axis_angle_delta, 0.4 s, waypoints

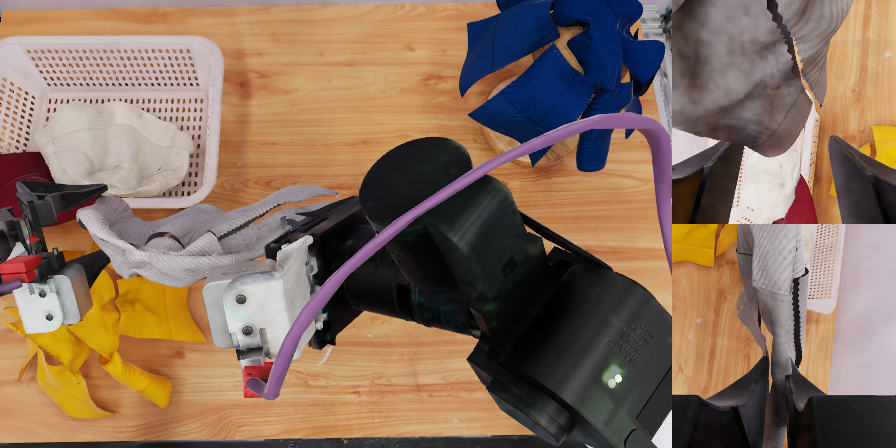R 273 37 380, 28 80 -53, 79 12 60, 13. L 315 238 277, 41 -78 -47, -81 -8 -58, 64. Camera 149 1 823, 28 0 -96, -2 -100 0

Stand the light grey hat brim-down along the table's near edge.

right position: 0.0 0.0 0.2; rotation: 0.74 -0.63 -0.24 0.4; gripper: 0.0
left position: 2.0 -1.2 -1.2; rotation: 0.43 -0.39 0.81 3.4; gripper: 6.4
